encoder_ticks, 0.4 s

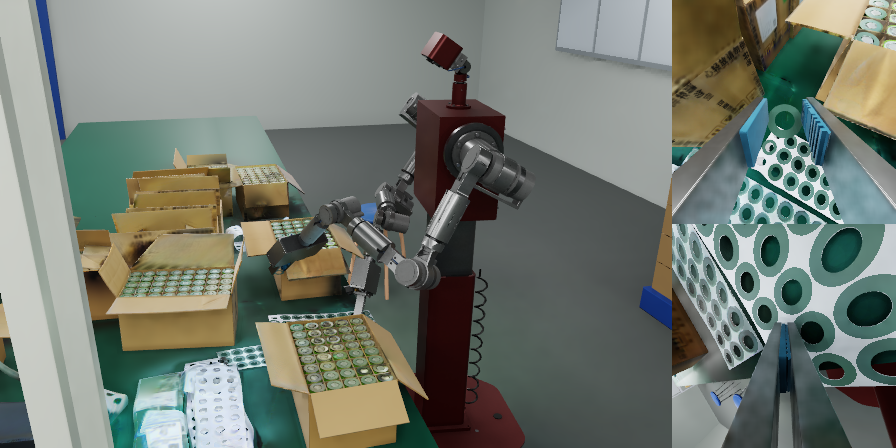R joints 129 -109 2 66 23 -59 -64, 291 114 16, 26 45 -85, -37 -77 -52, 0. L joints -118 -82 139 -99 -28 66 2, 510 86 174, 41 -57 -71, -82 -57 -2, 30. Camera 527 1774 917, -10 -93 -34, -99 10 0
3511,813,2070,2797,2311,1379,1319,0,709,1110,3625,926,1735,2796,2070,30

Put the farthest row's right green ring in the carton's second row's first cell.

3511,811,2068,2796,2312,1373,1319,0,694,1030,3684,901,1800,2855,1982,25
